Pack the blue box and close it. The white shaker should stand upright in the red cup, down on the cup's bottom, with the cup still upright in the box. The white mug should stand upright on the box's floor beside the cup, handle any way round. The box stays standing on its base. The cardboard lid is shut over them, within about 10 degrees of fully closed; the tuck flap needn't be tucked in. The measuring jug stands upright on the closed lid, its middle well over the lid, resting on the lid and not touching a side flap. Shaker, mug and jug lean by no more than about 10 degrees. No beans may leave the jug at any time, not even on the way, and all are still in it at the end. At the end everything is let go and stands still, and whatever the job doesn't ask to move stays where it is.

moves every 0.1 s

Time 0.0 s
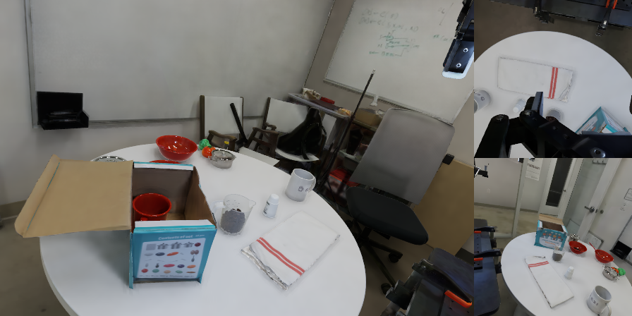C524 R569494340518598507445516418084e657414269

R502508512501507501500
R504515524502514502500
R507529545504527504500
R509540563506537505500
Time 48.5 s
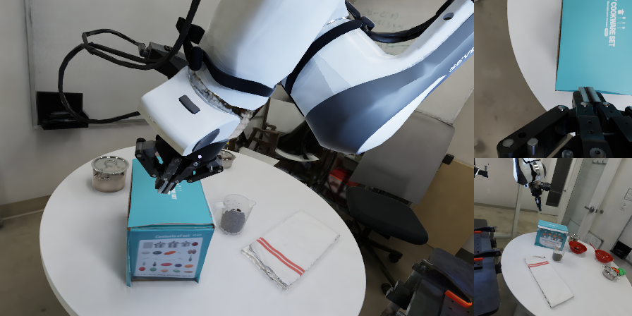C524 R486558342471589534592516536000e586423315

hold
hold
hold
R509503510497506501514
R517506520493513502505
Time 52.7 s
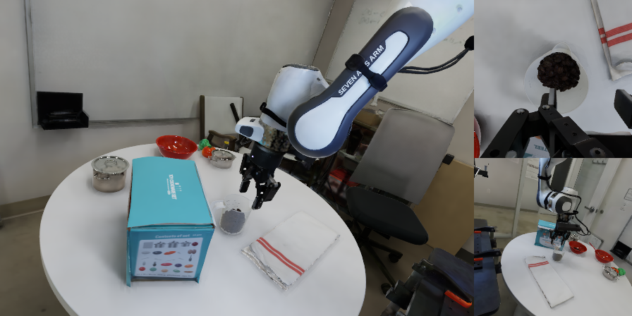C524 R532591396497600507549507413060e593440347

hold
hold
hold
R499510499500500501485
R498520499499500501484
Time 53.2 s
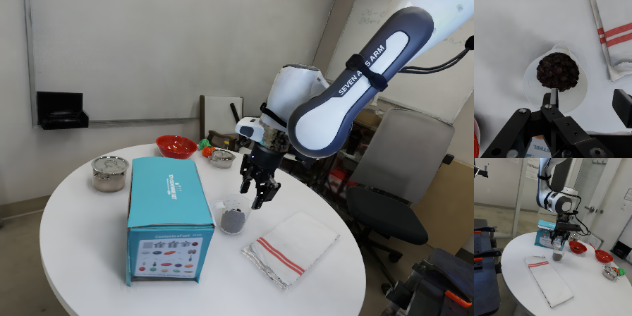C524 R532591396497600507549507413056e593440347

R498528499500500501482
R497536500500500501491
R495537502501500502494
R493535505
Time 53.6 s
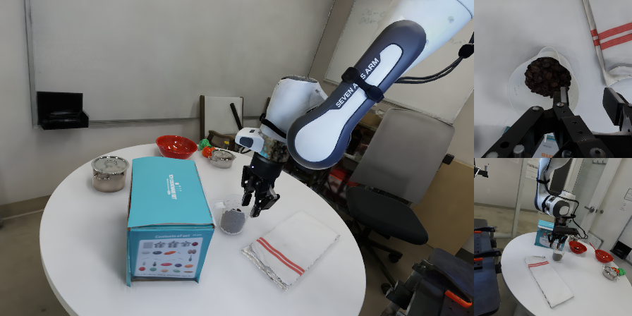C524 R534596394498600505549505413038e592443349

R492527507
R491519509
R491513509
R492510509
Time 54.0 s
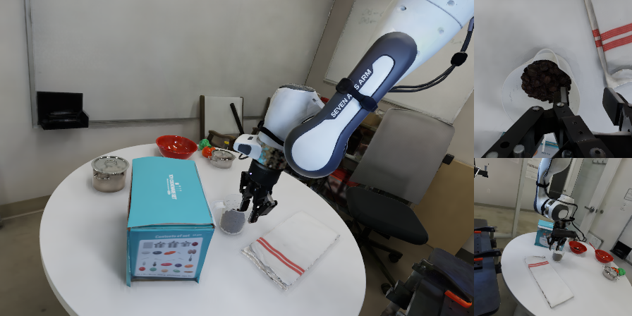C524 R534600394497600505549505413038e590446350

R492509508502500501463
R493510507502500501463
R494510506501500501466
R496508504501500501475
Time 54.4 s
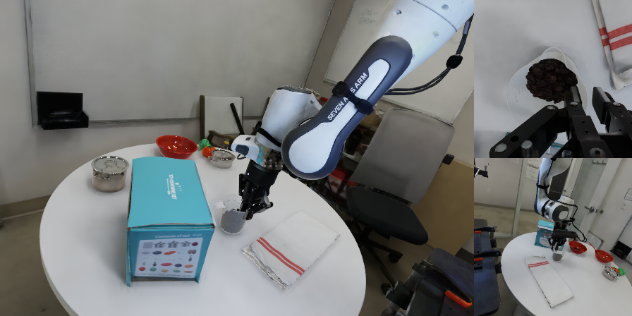C524 R532602395497600506549507413016e589447351

R498505503501500501484
R499502502500500500493
hold
R502501499
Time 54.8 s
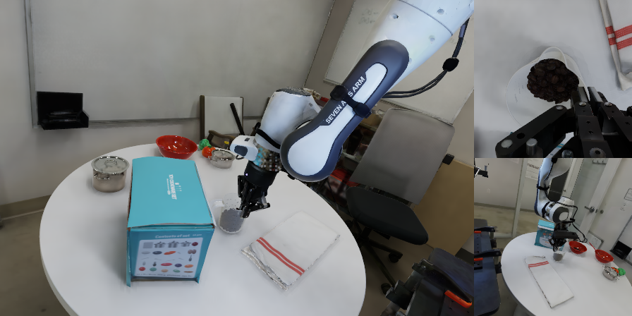C524 R531603396496600507549508413003e589449351

R502501498
R502501498
R502501498
R502501498
R502501498
R502501498
R502501498
R502501498
R502501498
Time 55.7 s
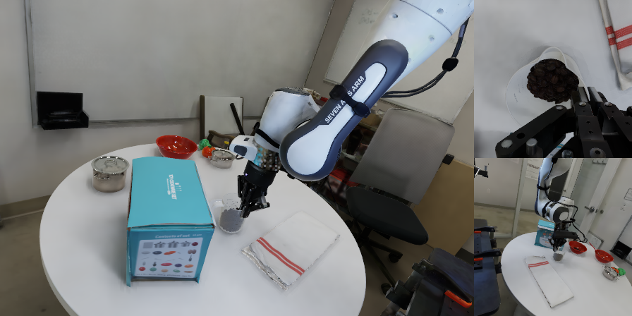C524 R531603396496600507549508413003e589449351

R502501498
R502501498
R502501498
R502488498
R502476498
R503452498
R502430499
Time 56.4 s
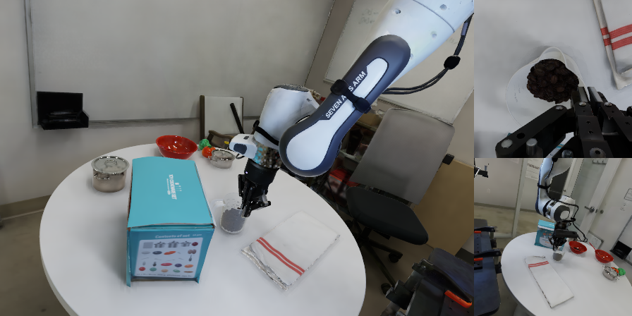C524 R532600396498600505548505413003e591446350

R501410500
R503398499502499502497
R502395494502498502497
R500397489502498502497
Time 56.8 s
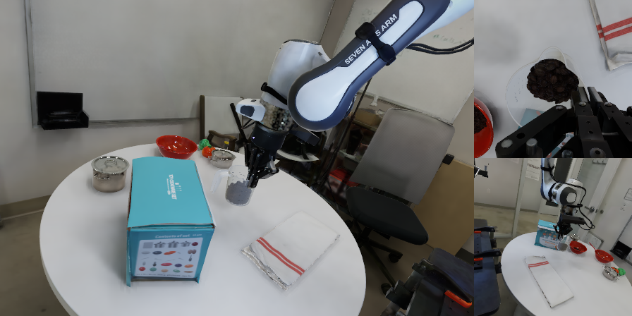C524 R530577397498600505548506412003e599433344

R490405480501498502497
R481412474501498502497
R466428465501498502497
R455442459501498502497
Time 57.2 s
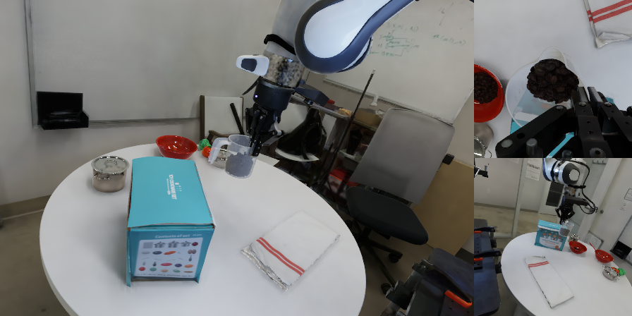C524 R523555391498600505549505413003e603423334

R445462455501499502497
R438476454
R433488455501501503497
R431496458501501503497
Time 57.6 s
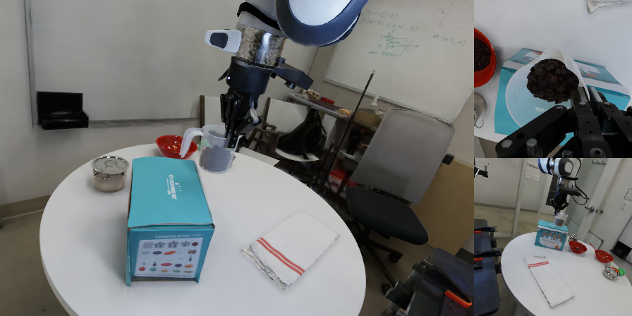C524 R507549376498600505550505413003e598422329

R434502464502501503497
R438505470
R453509482
R466511492
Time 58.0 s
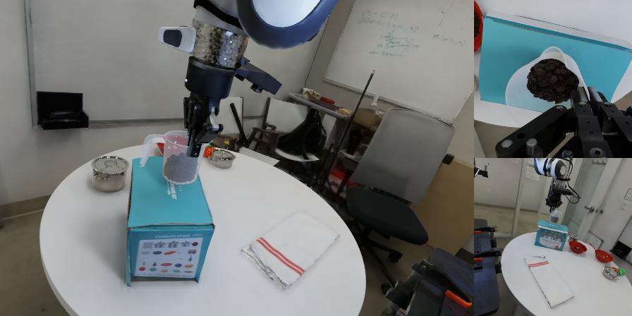C524 R493552365498600505549505413003e591427329

R479506502
R487500507
R490493508502500502497
R490489507503500502497
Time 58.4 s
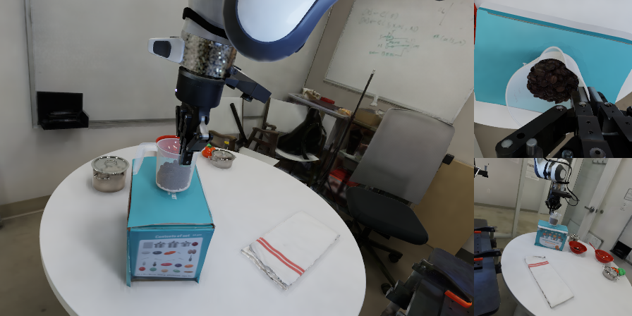C524 R490557364498600504549504413003e588430331

R491488505503500502497
R492488504503499502497
R494490503502500502497
R497493501
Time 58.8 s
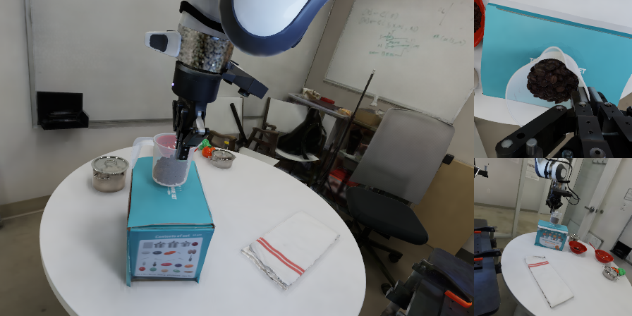C524 R488555365497600505549506413003e587430330

R500495501
R501496500
R502497500
R502498499
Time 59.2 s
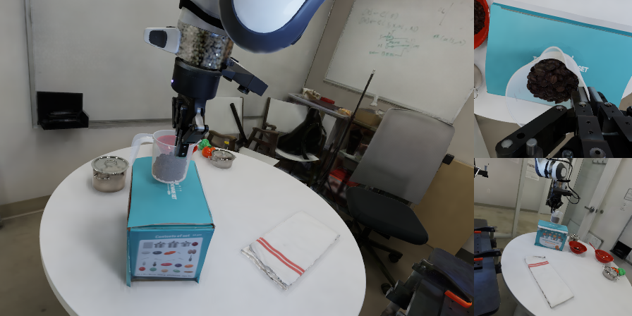C524 R487554366497600506549507413003e587430330

R502500498
R502501498
R502501498
R502501498
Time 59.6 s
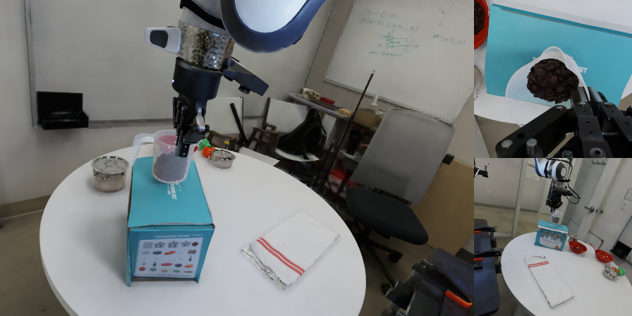C524 R488554365497600506549507413003e587429329

hold
hold
hold
hold
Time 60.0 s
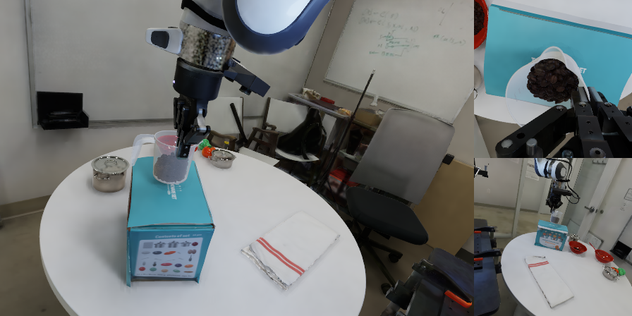C524 R488554365496600506549507413003e588429329

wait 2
R498507501
R497513501
R497517501
R496520500
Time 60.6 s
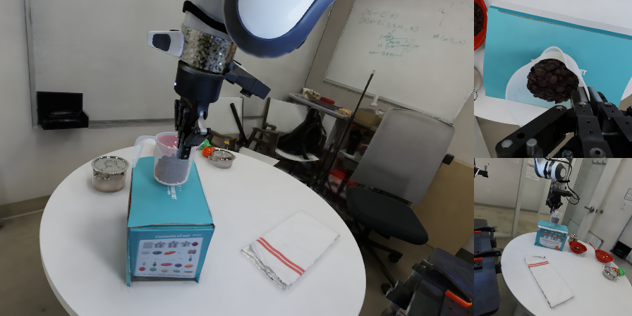C524 R489555365496600506548507413003e587429330

R495521500
R495520500
R495516501
R495512501
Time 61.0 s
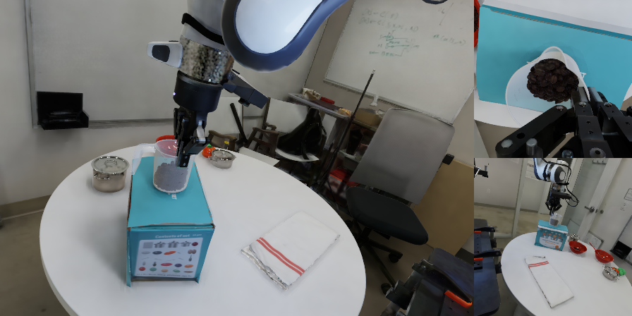C524 R489559365496600506548507413003e586431330

R495508502
R495507502
R495507502
R495507502
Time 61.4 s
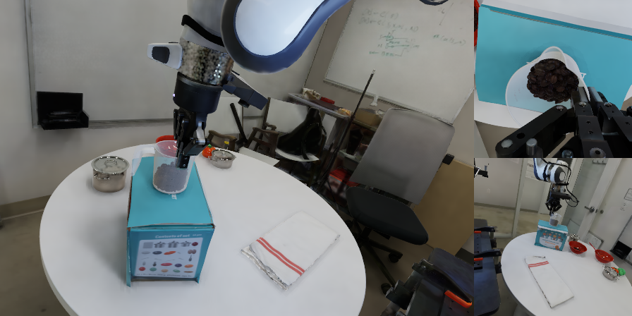C524 R489559365496600506548507413003e586431330

R495506502
R495506502
R495505502
R496503502
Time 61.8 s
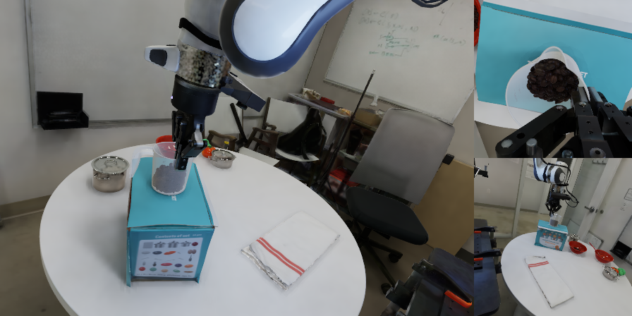C524 R488560365496600506549507413003e585432331

R497502501
hold
hold
hold
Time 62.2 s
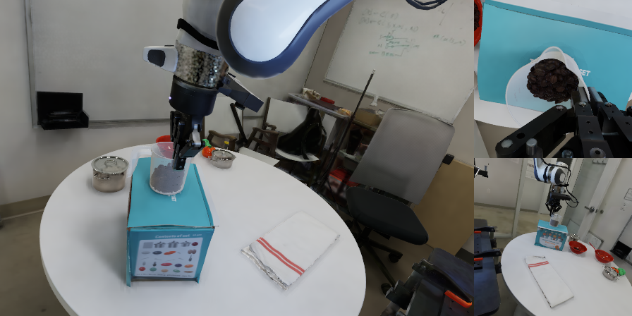C524 R487561365496600506549507413003e585433331

hold
R501500499500499500522
R501501499500499500522
R501500500500499500520
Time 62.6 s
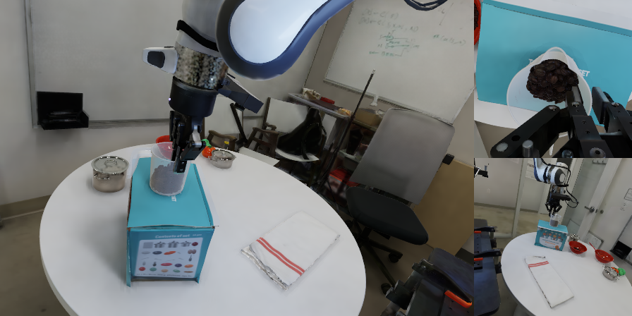C524 R487561365496600506549507413014e585433331

R501499500500500500512
R500497501
R500497501
R502487499
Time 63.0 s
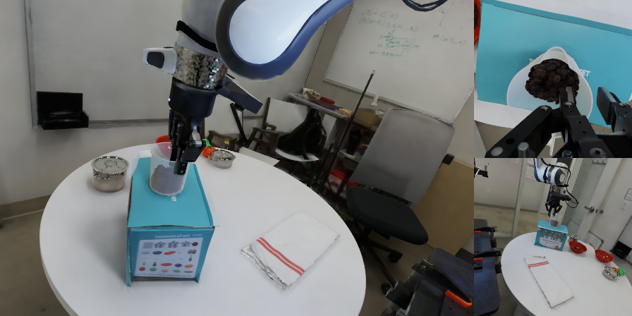C524 R487561365496600506549507413026e585433331

R505478498
R511460495500500500509
R517444491500500499509
R524437487499500498518
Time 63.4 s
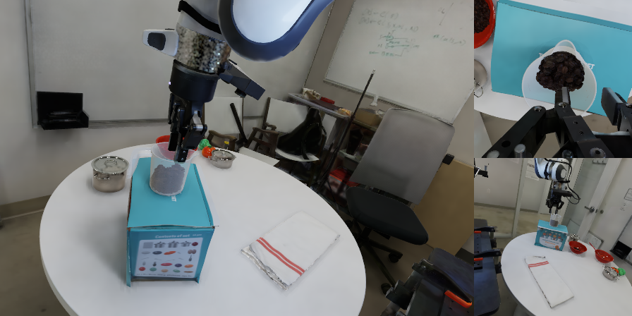C524 R486555366494600508548510413035e586431330

R530435484498499498511
R531448484498499498513
R530461485498499498505
R526479487497499497500
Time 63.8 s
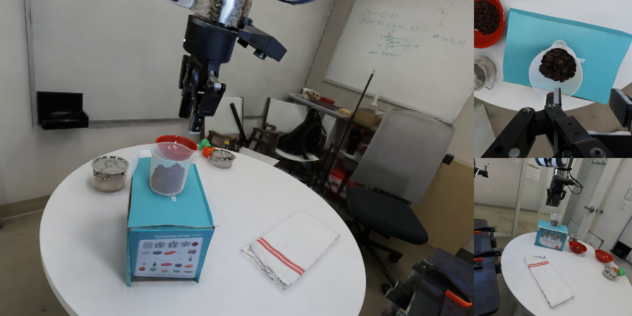C524 R489537365494599509548511413051e594422323

R521490488497499497500
R517497490496499497500
R515499490496499498500
R514498491496499498500
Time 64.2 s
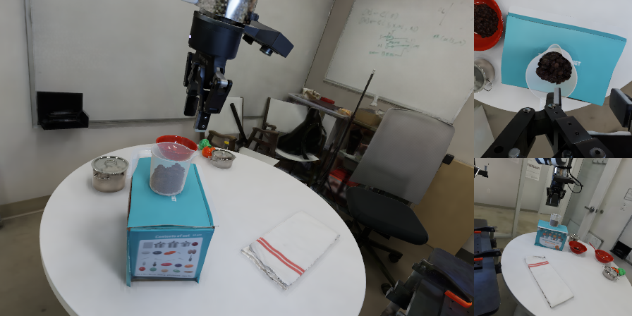C524 R491537364495599509548510413051e596420322

R513497491497499498500
R511496493
R508496495
R504497497
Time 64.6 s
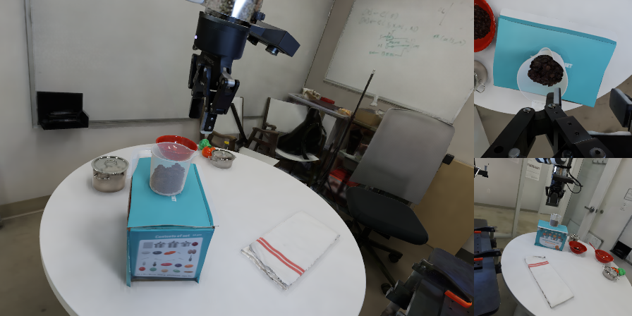C524 R494536362496600507549508413051e597419322

R502499499
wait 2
R498501501
R498501501
R498501501
R498501501
R498501501
R498501501
R498501501
R498501501
R498501501
R498501501
R498501501
R498501501
R498501501
R498501501
R498501501
R498501501
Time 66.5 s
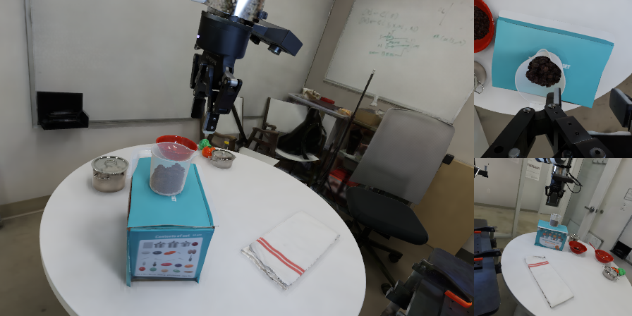C524 R495536362497600506549507413051e598419321

R498500501
hold
hold
hold
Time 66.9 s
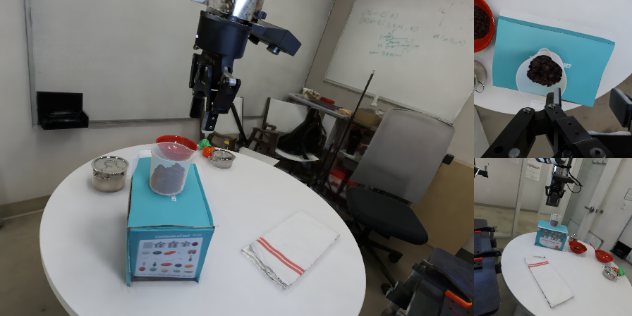C524 R494536362496600506549507413051e598419322

hold
hold
hold
hold
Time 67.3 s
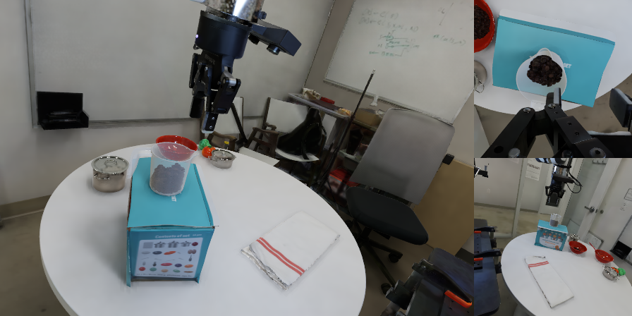C524 R494536362496600506549507413051e598419322

done
